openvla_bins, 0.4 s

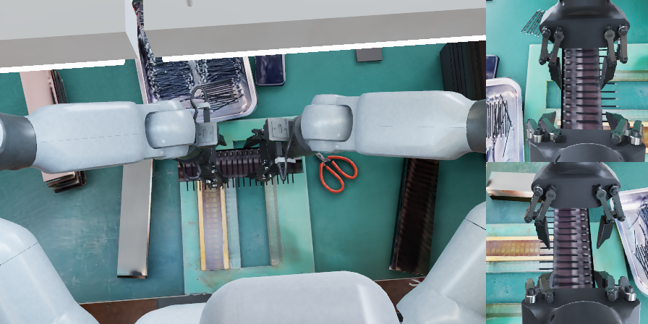R 9 -1 1212, -45 23 86, -8 -97 21, 64. L -38 1 1210, 35 17 92, 7 98 -21, 79. Camera 1313, 0 -21 -98

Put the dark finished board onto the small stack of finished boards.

129 129 128 128 128 129 129 123 125 114 128 128 128 227
